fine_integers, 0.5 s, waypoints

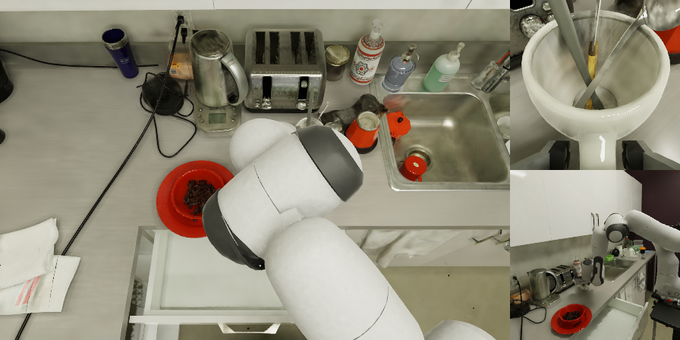R 609 82 257, 40 -29 -87, -59 -81 0, 39. Camera 90 212 1141, 45 1 -89, 0 -100 -1
60874,8211,25711,27505,-8905,7311,3861

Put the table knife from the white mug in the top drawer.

59029,9324,30383,27687,-8623,7386,3837
